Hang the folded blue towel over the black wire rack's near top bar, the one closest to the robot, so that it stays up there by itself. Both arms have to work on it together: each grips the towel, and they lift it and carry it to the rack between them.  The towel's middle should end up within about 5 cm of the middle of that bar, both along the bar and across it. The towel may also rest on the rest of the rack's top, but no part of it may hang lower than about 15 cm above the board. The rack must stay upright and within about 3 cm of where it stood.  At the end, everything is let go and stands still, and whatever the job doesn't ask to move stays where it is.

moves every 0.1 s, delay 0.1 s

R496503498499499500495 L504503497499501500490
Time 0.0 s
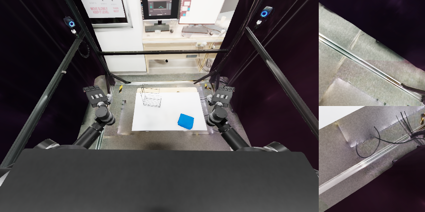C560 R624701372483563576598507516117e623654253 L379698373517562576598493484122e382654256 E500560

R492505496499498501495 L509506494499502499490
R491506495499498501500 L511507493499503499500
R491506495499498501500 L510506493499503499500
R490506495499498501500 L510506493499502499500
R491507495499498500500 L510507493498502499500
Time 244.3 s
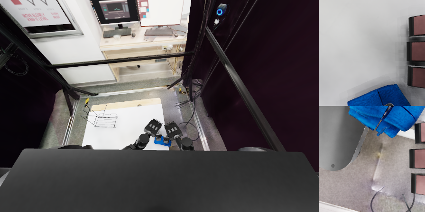C560 R519752315425566502549554568052e585650234 L489754322575565486534444425051e422646247 E500560

R500498499
R500498499e505501500
R500498499e506501500
R500498499
R500497499
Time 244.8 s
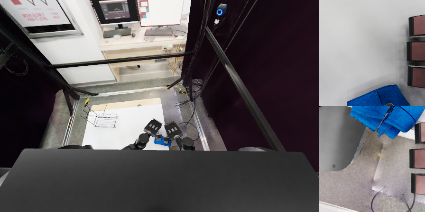C560 R518751315425566502549554568052e587650233 L489754322575565486534444425051e421646248 E500560

R500497499
R500498498
R500498498
R500498499
R500498499
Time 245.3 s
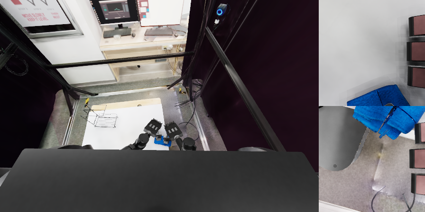C560 R518750314425566502549554568052e587650232 L489754322575565486534444425051e421646248 E500560

hold
hold
R500499499
hold
Re505501503 Le496501502
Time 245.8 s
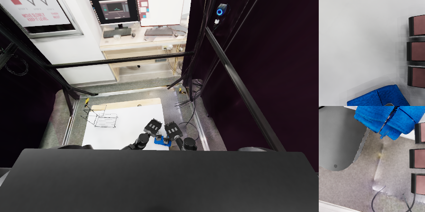C560 R518749314425566502549554568052e587650231 L489754322575565486534444425051e421646248 E500560

Re504501503 Le496501502
hold
hold
hold
hold
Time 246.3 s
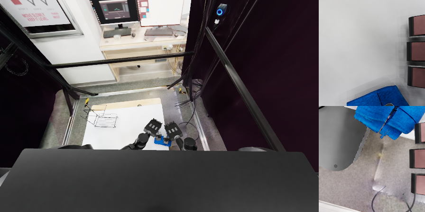C560 R518749314425566502549554568052e588650231 L489754322575565486534444425051e420646248 E500560

hold
hold
hold
R499500505500505500493 L499500500501504500500
R497501509499510501493 L498500500501508500500
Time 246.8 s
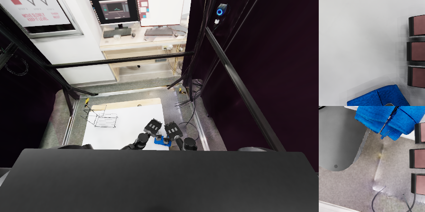C560 R519749314425566504551554567048e587650232 L489754322575565485533444424051e419646248 E500560

R495503510500510500500 L497500501500509500500
R496505511500510500500 L497500501500508500500
R496508509500509499507 L498500501500507500500
R497510506501508499507 L499500501500507500500
R497505504501504499500 L499500501500504500500
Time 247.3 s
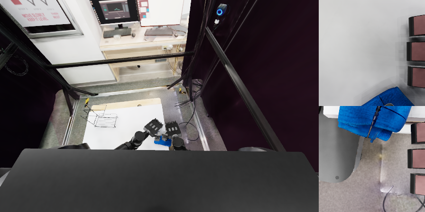C560 R517753319426565519563555555051e577647240 L488754322572565473521444420051e415648250 E500560

R499505502
R499509500e490494511
R500508500
R500505500
R500506497
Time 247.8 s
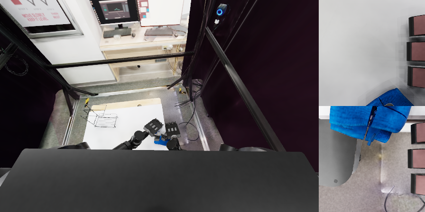C560 R517757319427565521564555554051e569643246 L488754322571565472519444419051e414648251 E500560

R500505497
R500502497
R501502494
R501501494
R501502494e499499497
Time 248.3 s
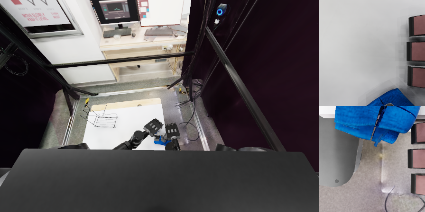C560 R517758317427566520564554554051e567642246 L488754322571565472519444419051e414648250 E500560

R501502495e498498497 Le497499503
R501501495 Le497499503
R501501496
R501501496e500499498
R500500497
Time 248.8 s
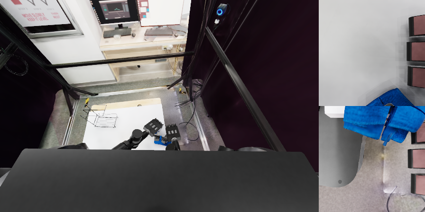C560 R517759315427566521564554554051e568643244 L488754322571564472519444419051e413648251 E500560

R500501496
R500501497
R501501497
R501501498
R500501498
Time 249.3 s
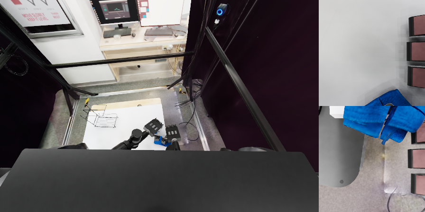C560 R517759313427566521564554554051e568643242 L488754322571565472519444419051e413648251 E500560

R500500497
R500500497
R501501497e499498499
R501501498
R500501497
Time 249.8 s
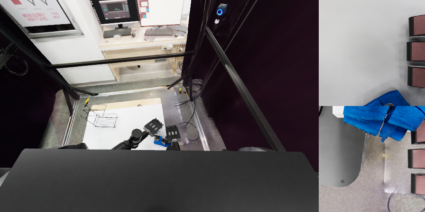C560 R518759312427566521564554554051e569643241 L488754322571565472519444419051e413648251 E500560

R500501497
R500501498
hold
hold
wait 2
R500500501495500501500
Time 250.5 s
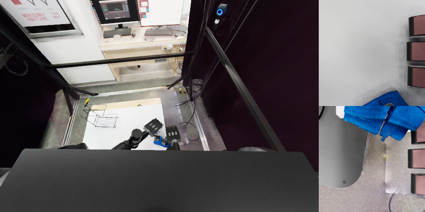C560 R517759311427566521564554554051e569643240 L488754322571565472519444419051e413648251 E500560

R500500503490501502500
R502501505488504503500
R500501504488504503500
R499501504489504503500
R498501504489503502500
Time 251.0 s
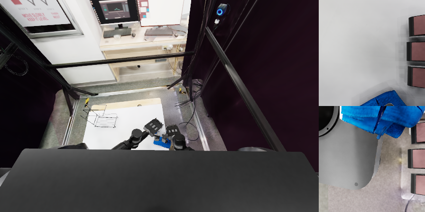C560 R518759312426567509564565541051e571643242 L488754322571565472519444419051e413648251 E500560

R498500502491503502500
R498499501493502501500e502499510
R499500499496501500500e504502505
R500500499
R500500497
